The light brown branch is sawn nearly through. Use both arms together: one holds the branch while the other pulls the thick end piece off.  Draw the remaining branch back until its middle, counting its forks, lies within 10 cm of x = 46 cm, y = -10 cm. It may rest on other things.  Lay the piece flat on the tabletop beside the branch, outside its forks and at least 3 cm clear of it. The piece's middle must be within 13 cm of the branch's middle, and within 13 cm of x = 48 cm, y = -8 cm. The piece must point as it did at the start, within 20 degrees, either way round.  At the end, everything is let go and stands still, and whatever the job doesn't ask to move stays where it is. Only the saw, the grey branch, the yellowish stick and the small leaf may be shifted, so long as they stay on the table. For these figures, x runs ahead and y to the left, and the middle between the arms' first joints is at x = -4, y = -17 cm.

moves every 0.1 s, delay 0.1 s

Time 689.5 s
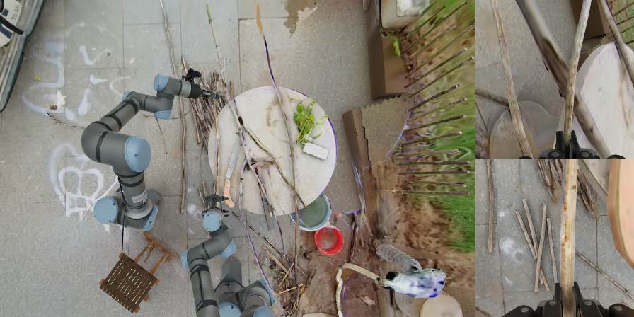C587 R471876200500600500600500499012 L474867346577564496561426472008

R500500496500500500488 L499501500500500500493
R500500492
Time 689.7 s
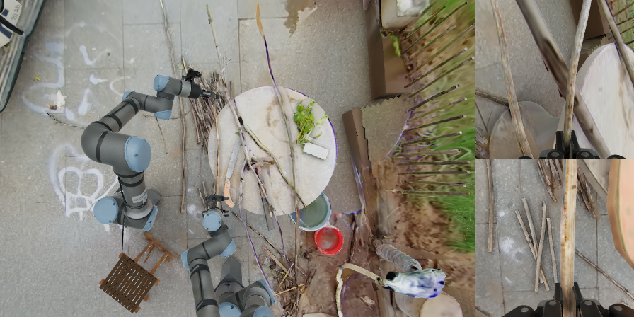C587 R471876200500600500600500499012 L474867346577564496561426472008

R500500484
R500499476
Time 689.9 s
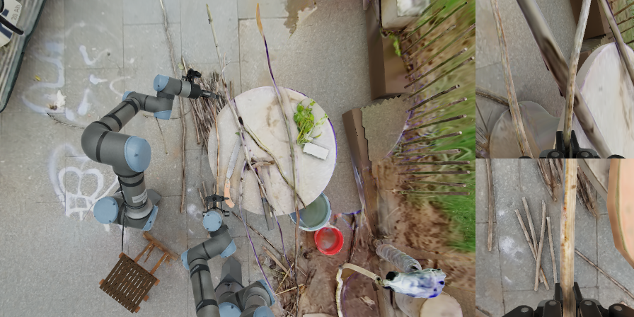C587 R472876199500600500600500499012 L474867346577564496561426472008

R500499469
R500498464
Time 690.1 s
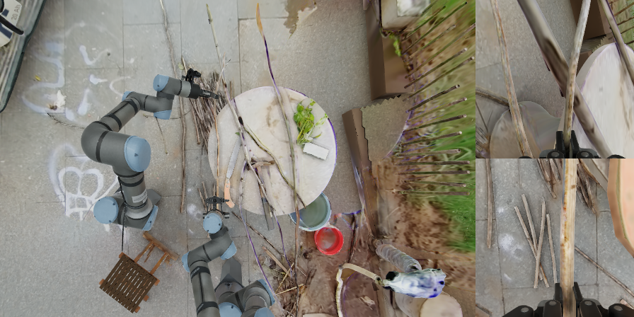C587 R472876196500600500600500499012 L474867346577564496561426472008

R500498463
R500498463
